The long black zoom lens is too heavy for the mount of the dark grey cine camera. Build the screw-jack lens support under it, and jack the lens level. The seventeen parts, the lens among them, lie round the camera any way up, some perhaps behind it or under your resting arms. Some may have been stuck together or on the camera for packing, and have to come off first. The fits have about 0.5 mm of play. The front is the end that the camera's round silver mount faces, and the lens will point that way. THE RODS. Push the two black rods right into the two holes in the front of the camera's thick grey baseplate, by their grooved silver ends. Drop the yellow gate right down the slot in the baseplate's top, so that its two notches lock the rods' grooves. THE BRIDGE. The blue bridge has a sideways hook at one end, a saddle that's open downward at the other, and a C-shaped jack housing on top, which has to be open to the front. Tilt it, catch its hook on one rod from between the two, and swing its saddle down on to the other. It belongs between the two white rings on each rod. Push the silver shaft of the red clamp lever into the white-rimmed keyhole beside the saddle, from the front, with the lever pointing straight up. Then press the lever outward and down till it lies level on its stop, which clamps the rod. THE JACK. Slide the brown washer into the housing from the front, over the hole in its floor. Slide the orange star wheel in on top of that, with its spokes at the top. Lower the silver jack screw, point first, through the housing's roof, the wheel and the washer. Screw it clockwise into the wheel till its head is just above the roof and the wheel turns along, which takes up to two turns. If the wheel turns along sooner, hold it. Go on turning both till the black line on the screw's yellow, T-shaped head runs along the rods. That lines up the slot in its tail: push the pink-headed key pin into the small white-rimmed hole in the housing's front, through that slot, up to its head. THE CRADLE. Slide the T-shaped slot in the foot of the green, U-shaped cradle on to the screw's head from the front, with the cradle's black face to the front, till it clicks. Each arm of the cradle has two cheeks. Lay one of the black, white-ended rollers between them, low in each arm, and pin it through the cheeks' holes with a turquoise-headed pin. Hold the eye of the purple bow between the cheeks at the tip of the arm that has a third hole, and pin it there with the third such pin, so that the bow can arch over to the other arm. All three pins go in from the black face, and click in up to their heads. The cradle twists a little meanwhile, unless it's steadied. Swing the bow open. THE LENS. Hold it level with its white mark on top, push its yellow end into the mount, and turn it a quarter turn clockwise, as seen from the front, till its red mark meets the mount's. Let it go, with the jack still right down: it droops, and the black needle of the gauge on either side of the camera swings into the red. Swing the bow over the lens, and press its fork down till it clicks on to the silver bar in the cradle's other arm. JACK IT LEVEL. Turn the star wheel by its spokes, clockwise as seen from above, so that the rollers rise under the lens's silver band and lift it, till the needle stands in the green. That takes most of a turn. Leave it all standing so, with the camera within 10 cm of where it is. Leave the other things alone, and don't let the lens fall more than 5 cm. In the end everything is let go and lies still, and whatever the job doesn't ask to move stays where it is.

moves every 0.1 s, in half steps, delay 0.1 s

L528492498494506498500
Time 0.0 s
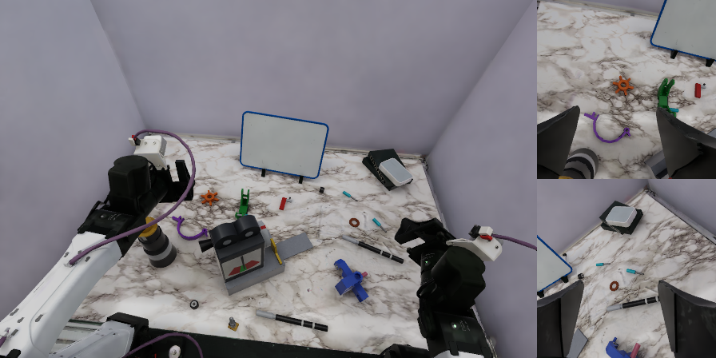C551 R597647331542519589578542454087 L444643366512536592598484494087

L558482495490512499500
L583472495484516497500
L570460499491512495500
L561458494491508495495
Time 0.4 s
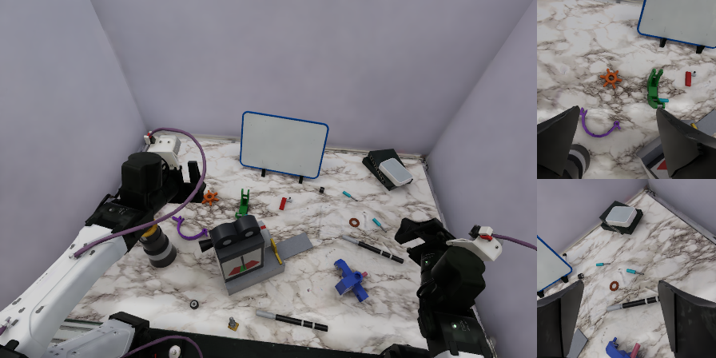C551 R597647331542519589578542454087 L455643365522543588597483484087

L559464485489506496495
L575462482486510498500
L561464486490508499500
L557468480488506498500
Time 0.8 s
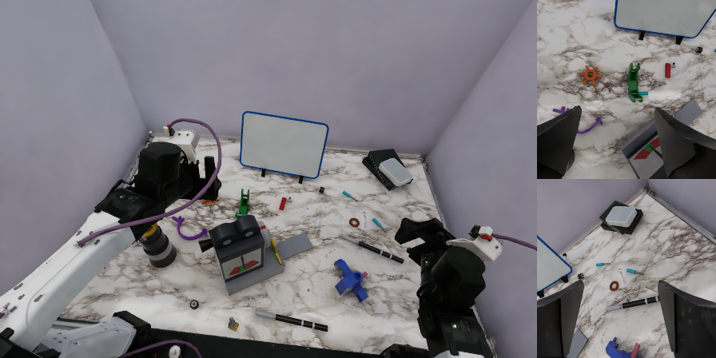C551 R597647331542519589578542454087 L467639362529548583596481477083

L554470475487506500500
L568464469485508502500
L556466476489506501500
L551470470489506503493
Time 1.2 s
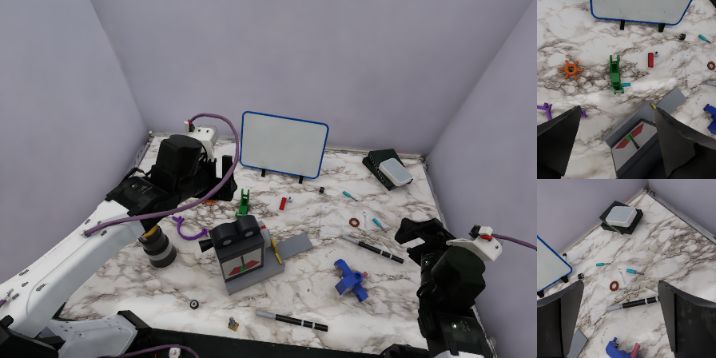C551 R597648331542519589578542454087 L478635358535554577594480472083

L549474463489504503493
L562468457486508504495
L551470466491506501500
L545472462491504503500
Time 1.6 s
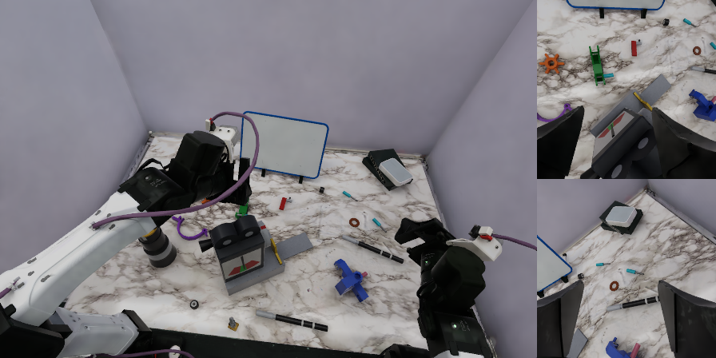C551 R597648331542519589578542454087 L488633352539559571592480466077

L541476456489504507500
L553470445489506507500
L543474457492506506500
L536478453491504508494
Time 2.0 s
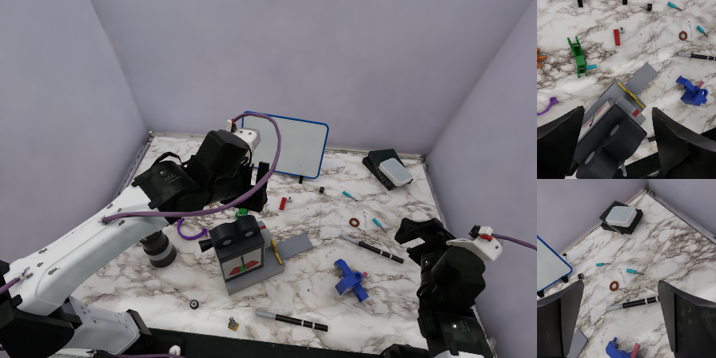C551 R597648331542519589578542454087 L497630344542564564590481460077

L531480449491504510494
L543474438491506510495
L533478448494506506500
L526480445493504508500
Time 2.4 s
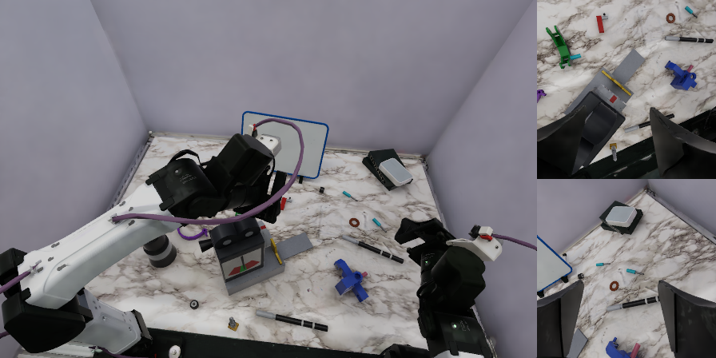C551 R597648331542519589578542454087 L505628335544569558587482454071

L520482443495504511500
L530476432495506511500
L524480445497506510500
L520486443496508513494
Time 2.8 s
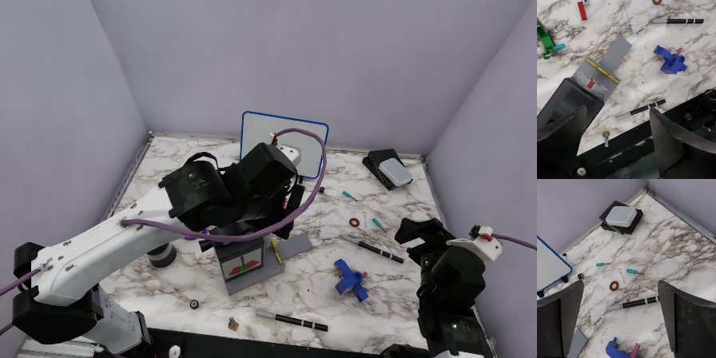C551 R597648331542519589578542454087 L511626325545572552584484449071

L516490442497508516494
L516488448498508514495
L517498445498516518500
L511504453499520523500
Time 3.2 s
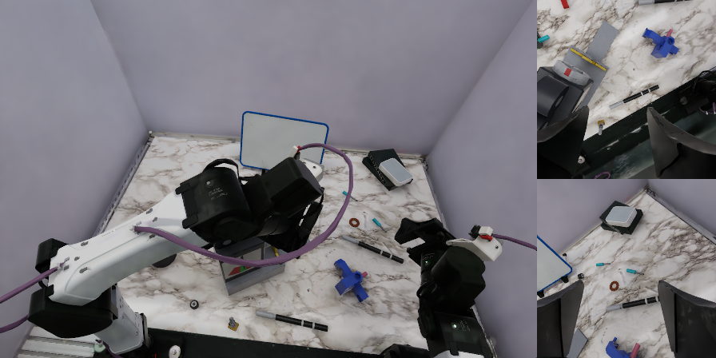C551 R597648331542519589578542454087 L516625315545576546580488442066

L517512472500526527500
L524520482499532531500
L527534513497540530500
L525544535496544532500
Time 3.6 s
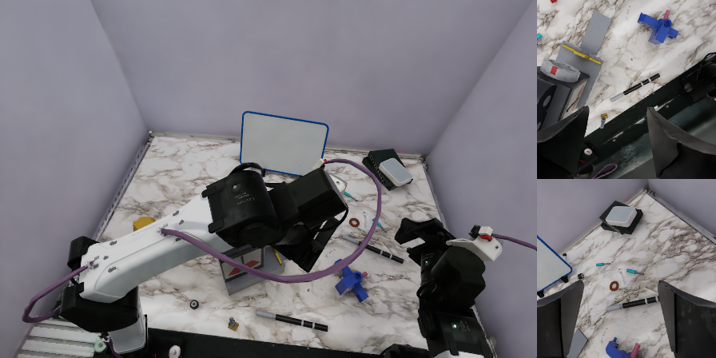C551 R597648331542519589578542454087 L522628313541582540574496432066

L513552552494546527500
L507552565495544523500
L502542553495538517500
L502544549493536515500
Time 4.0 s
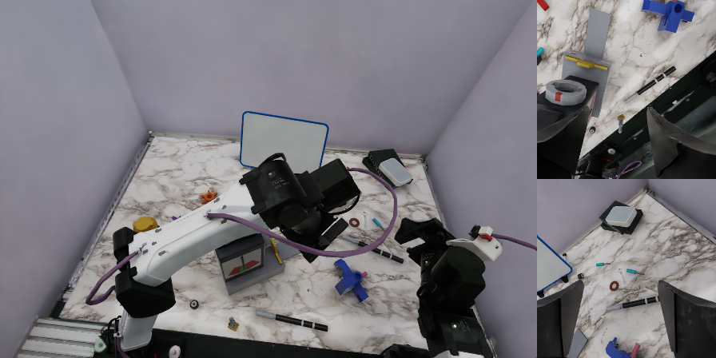C551 R597648331542519589578542454087 L523639322535589530561503421066

L504548547492534512500
L502550549492530512500
L500558552491526514500
L502566549491524516500
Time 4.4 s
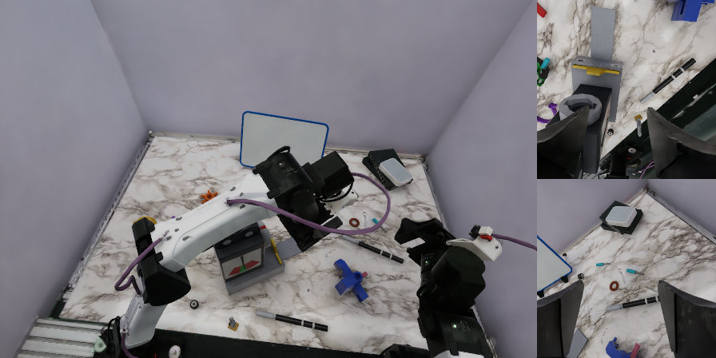C551 R597648331542519589578542454087 L523648329530593521550504414066

L501564544491520514500
L491568537488516517500
L481568534488512517500
L476568530488510519500
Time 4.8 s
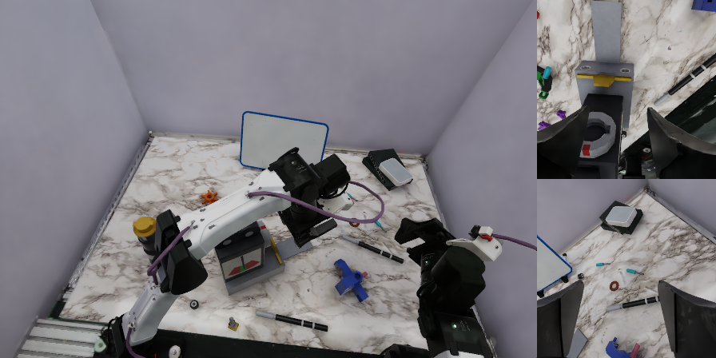C551 R597648331542519589578542454087 L522660336522597514544504410066

L479552521489508515500
L477552514489506515500
L475548507487504515500
L472544504487502515500
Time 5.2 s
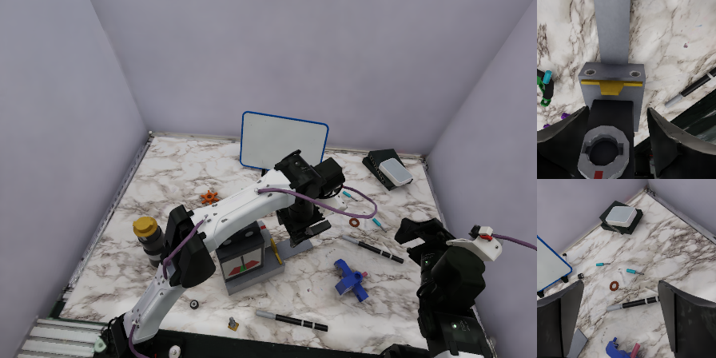C551 R597648331542519589578542454087 L520667338515598510542503409066

L475540505488502513500
L476538503489502513500
L479532502490502512500
L479528500491502510500
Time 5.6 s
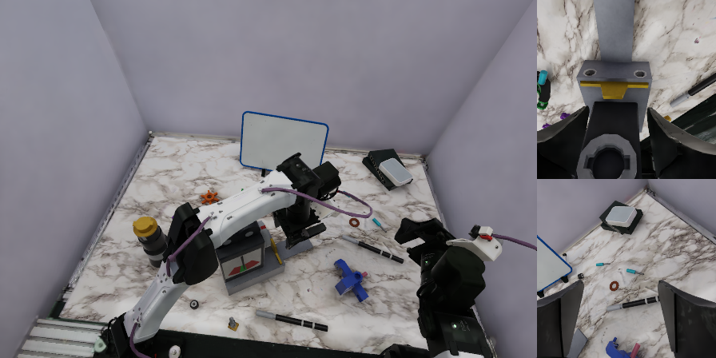C551 R597648331542519589578542454087 L518672340510599507541502409066

L481524500491502510500
L480524502491500510500
L482524503491500510500
L483518501493500508500
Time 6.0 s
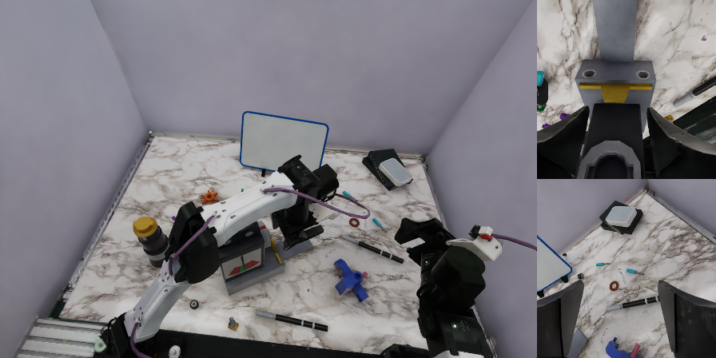C551 R597648331542519589578542454087 L516676340507600505541501409066

L484510499494500506500
L486504498494500505500
L487502496494500505500
L486502498494500505500
L487502496494500505500
L487502496494500505500
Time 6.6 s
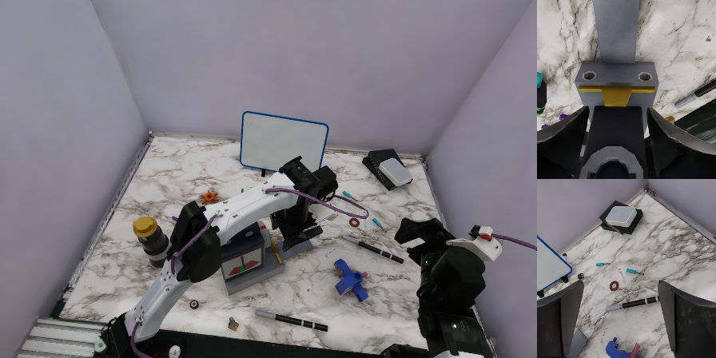C551 R597648331542519589578542454087 L516677341506600504541501409065

L489502496
L493502496
L497502497
hold
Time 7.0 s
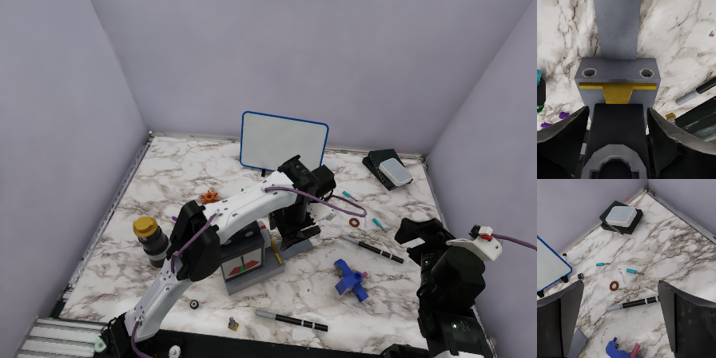C551 R597648331542519589578542454087 L514677340505600502541500409065

hold
hold
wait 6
L497510501503500499491
L495522503503500497491
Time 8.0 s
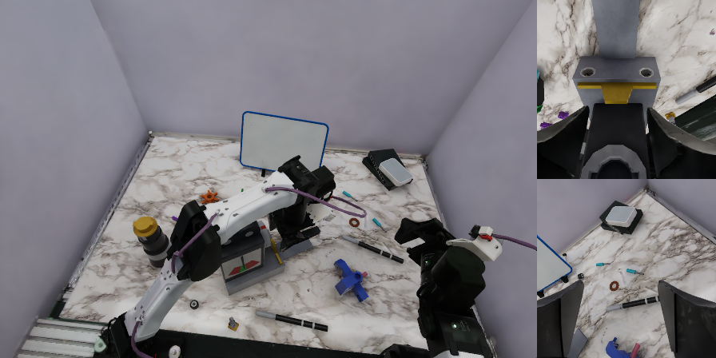C551 R597648331542519589578542454087 L514677340504600502541500409063

L491528501501500496494
L494516506504500493500
L505496512508500488500
L508486513511500487500
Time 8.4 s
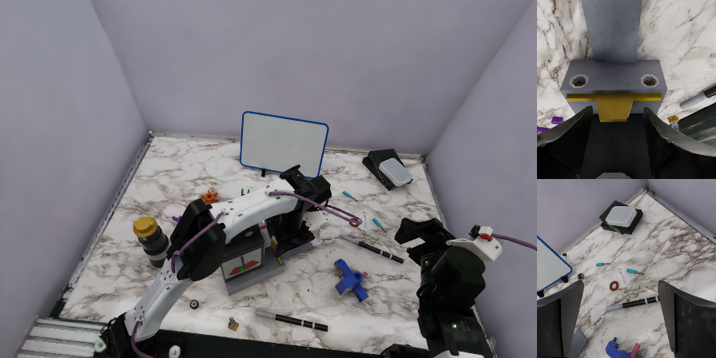C551 R597648331542519589578542454087 L512686339500600498541498409057

L508486509509500486500
L506488506508500488500
L506488506507500490500
L506484506507500490500
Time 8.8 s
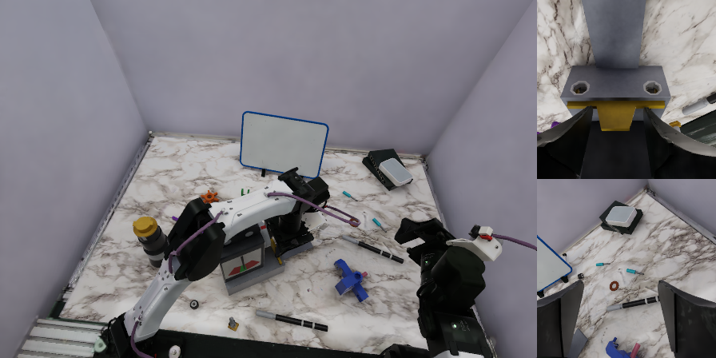C551 R597648331542519589578542454087 L512687339502600499541499409057

L506484508507500492500
L506484506507500492500
L506484506507500492500
L506484506507500492500
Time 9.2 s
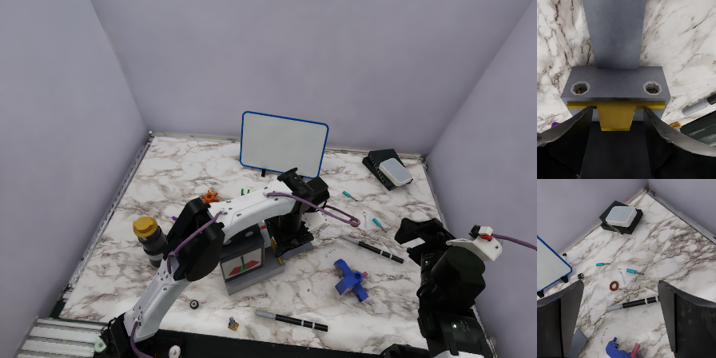C551 R597648331542519589578542454087 L512687339502600500541499409057

L506484506507500492500
L506484506504500493500
L505484506504500495500
L499486502
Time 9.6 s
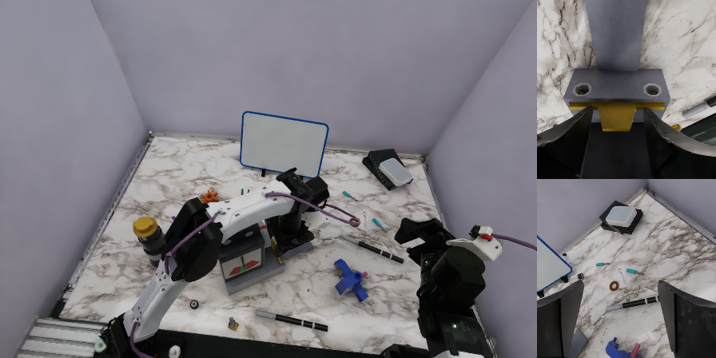C551 R597648331542519589578542454087 L513687340505600502541499409057

L497490501
L497492501
hold
hold
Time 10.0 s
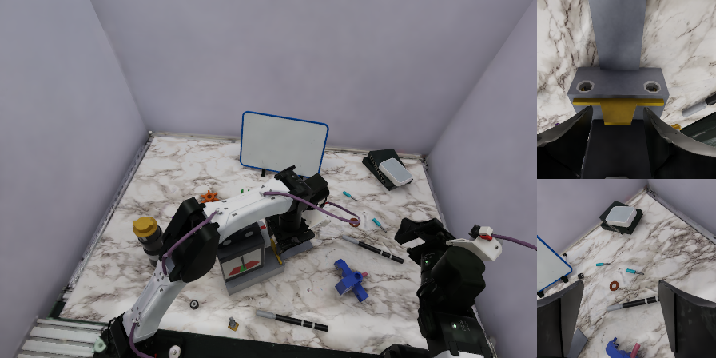C551 R597648331542519589578542454087 L513685341507600503541500409057

L499502497
L499502497
L499502497
L499502497
hold
L499502497499500502464
L500502500500500500464
L502502501500500500473
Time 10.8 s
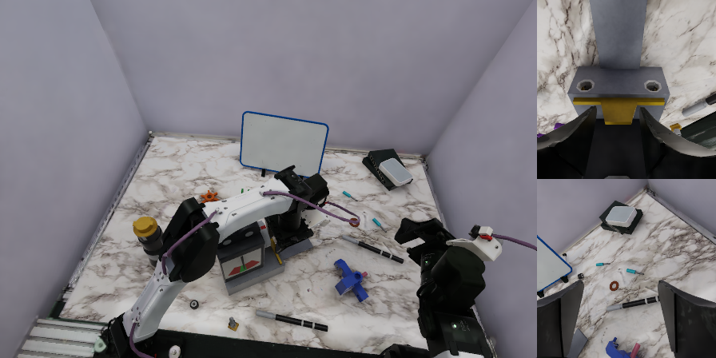C551 R597648331542519589578542454087 L513685340506600502541500409038

L502502501500500500484
L500502500500500500484
L502502501500500500484
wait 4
L500490500
L500478500
L500468500
L499464497
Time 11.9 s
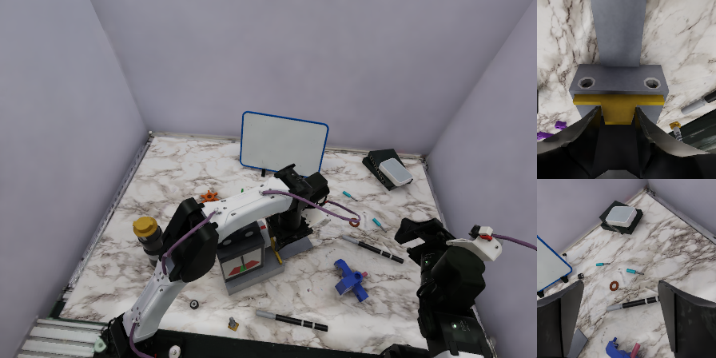C551 R597648331542519589578542454087 L513682340506600503541500409038

L499466497
L497466497
L495482496
L492498493496500505490
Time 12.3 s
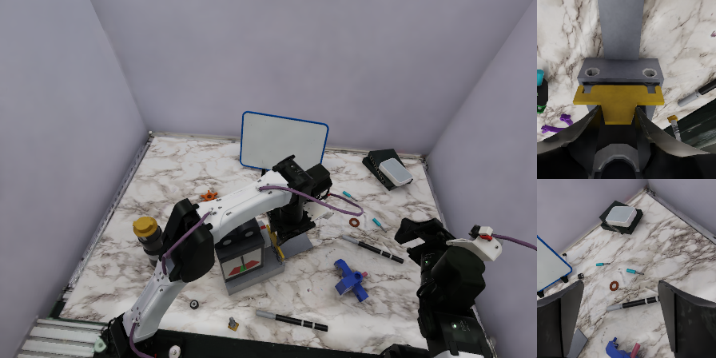C551 R597648331542519589578542454087 L514675341509599505541500409037

L492510493496500507490
L494512494496500507490
L495514496496500505490
L499514497
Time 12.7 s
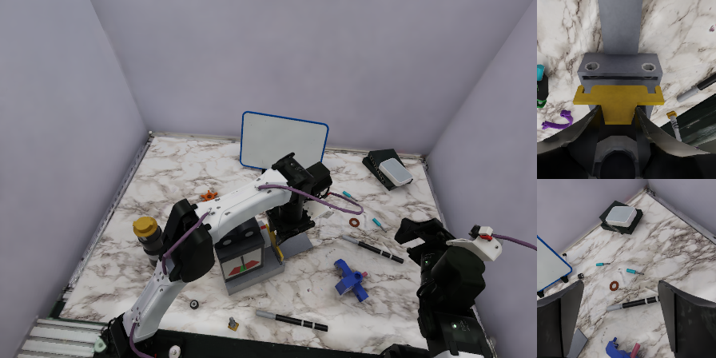C551 R597648331542519589578542454087 L513675340507600503541500409037

L498512499
L498508499
L498504499
hold
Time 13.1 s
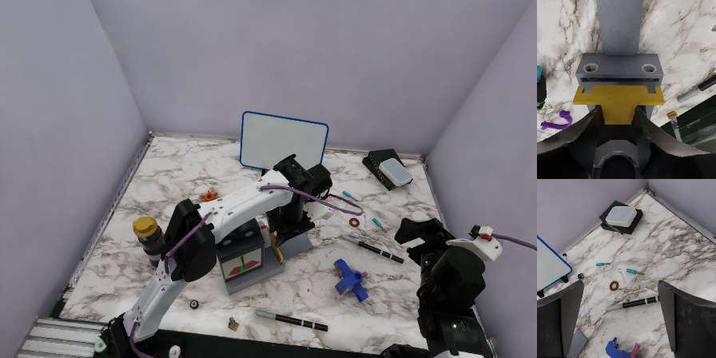C551 R597648331542519589578542454087 L513676340506600502541500409037

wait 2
R497510503497488495500 L515480517507498492490
R493518508494476492500 L531462535512494483490
R490524512493470487500 L540450546515492478490
R487526515494464486493 L521444561518492476490
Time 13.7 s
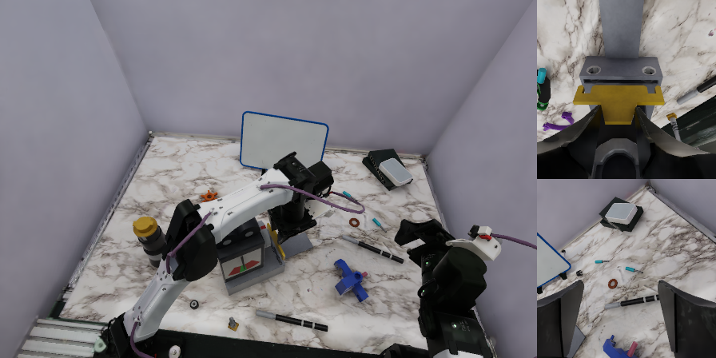C551 R598651331539522590580539456087 L516672344512599507541501409037

R477522520495456482493 L496446566515492479490
R477512520499458483494 L483456562513494485490
R477508520500456481495 L468450568515498486490
R475506519502454482500 L461446565515500486490
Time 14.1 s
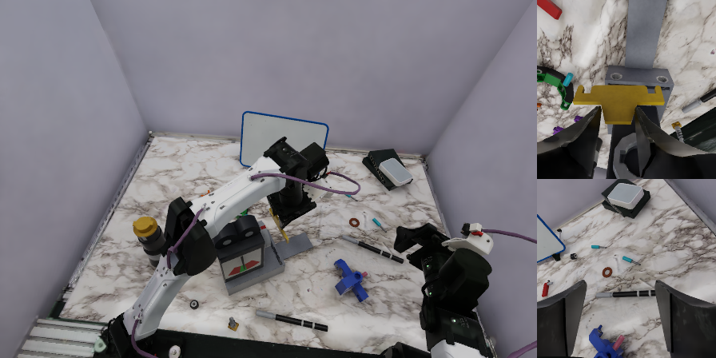C551 R597656333525526593588533467079 L514667353518598513546503411037

R479506519502456482500 L455446563516502488490
R478512518500452479500 L446440567517500486490
R475516519500450479500 L442434566519496485490
R476510518502454480500 L454434553517496485490
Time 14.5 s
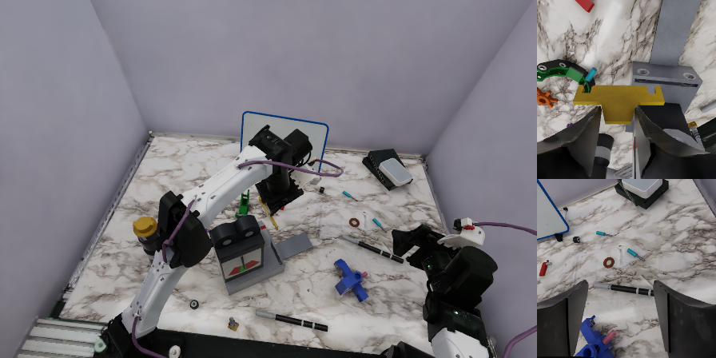C551 R595661335509530595594528482077 L505666362517597515548505412037

R476514518502452480493 L448444551515490486490
R476512518503448478493 L445460550511484487490
R483504515504458480495 L461470536508488488490
R483504515505454478500 L451480535505478489490
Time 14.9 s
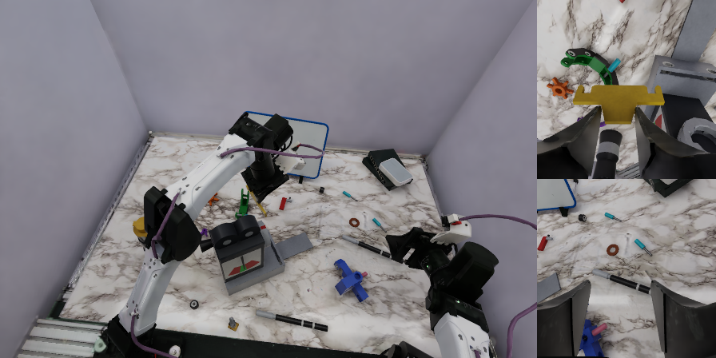C551 R593668336492536593597524499070 L496663369518597518555506417037

R483496520508450475500 L451486531502472488490
R484500524506444475492 L441498528498462487490
R485502527505440472492 L434504532497452484490
R482504524504438474491 L454494525500462485490
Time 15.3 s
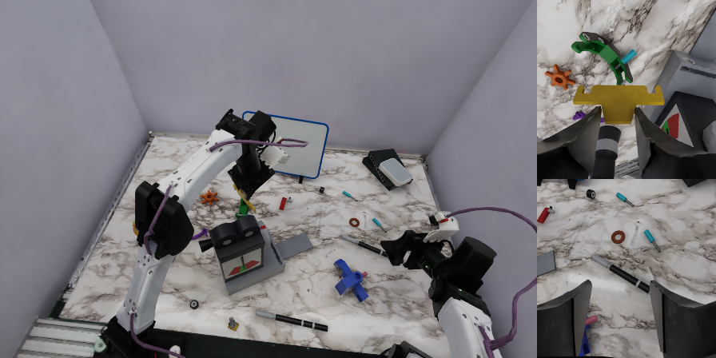C551 R591673338475540588597517520063 L486667373515598515566501425037

R479510519501436475500 L484480518507476485490
R479516514501438477494 L510468509512488487490
R477522512498438479500 L520466502512496487490
R474524509498438480493 L517466499512496489490
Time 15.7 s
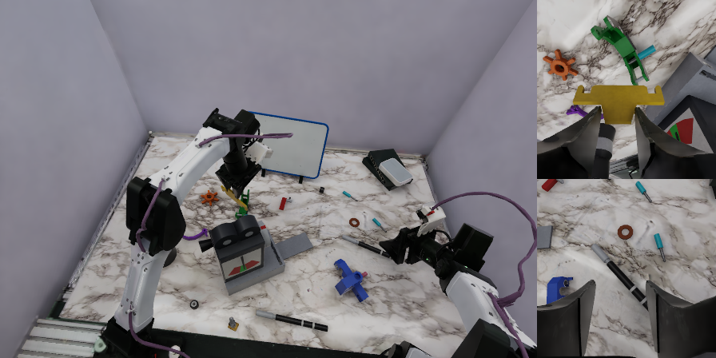C551 R591677341458546578590508544056 L481669375515598516574500433037

R472524508495436482495 L515466500511498491490
R468526507495436482493 L512470502509498490490
R465526504495436484500 L510480503506500494490
R468514496497452491500 L505494504
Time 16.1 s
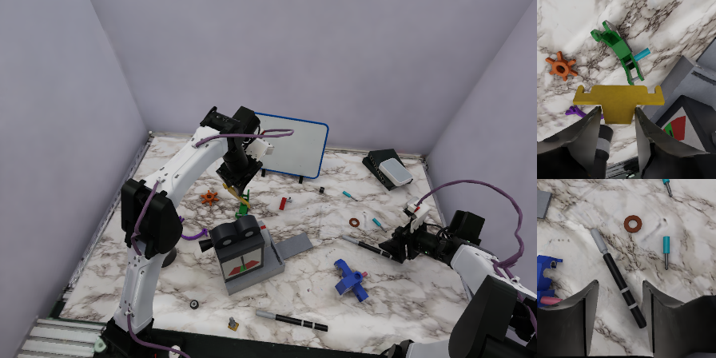C551 R590683344445555562576501566048 L483664375519596521575500433037

R471512493495456494500 L501508503
R475510494495460494500 L499510502
R477510499495460494500 L499510502
R478506497497470497500 L499510502
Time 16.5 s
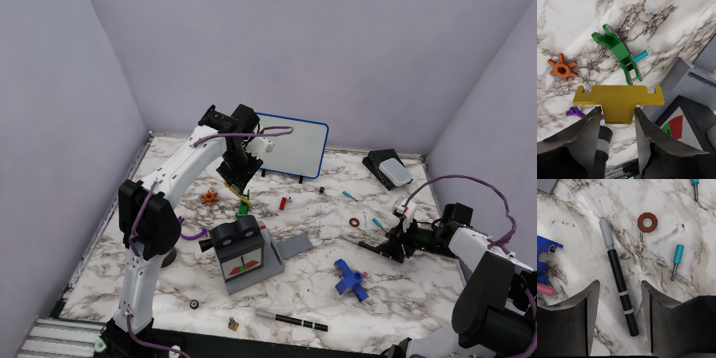C551 R588687345437560550562499579048 L483664375520596521575499433037

R480504492495474496493 L499510502
R483502493495476496493 L499510502
R485506500493474496495 L499508502
R485510500491474495500 L499508502
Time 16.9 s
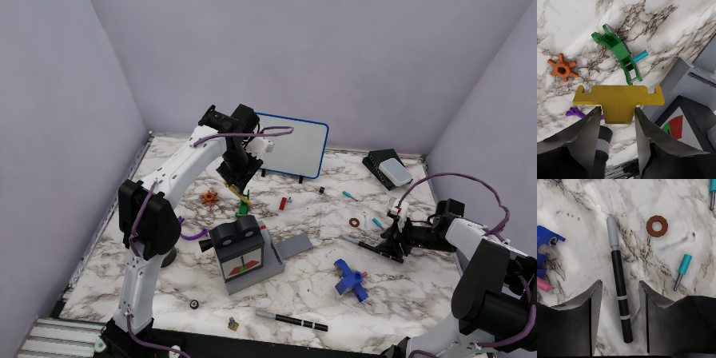C551 R587689345434562542553498585042 L483664375520596521575499433037

R487508496491476495500 L499508502
R487502489492482498500 L500506500
R489494488496488501500
R491492489495494503500
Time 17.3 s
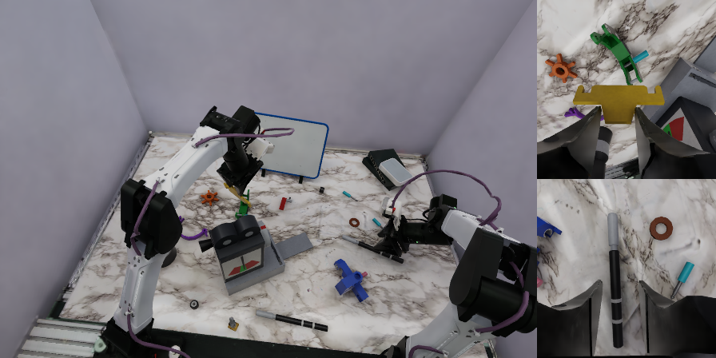C551 R587691346433565536545498589042 L483665375519596520575499433037

R490490493497496503500 L498496499
R490490493496496505500 L498496499
R491490495497496503500 L498496499
R492492498
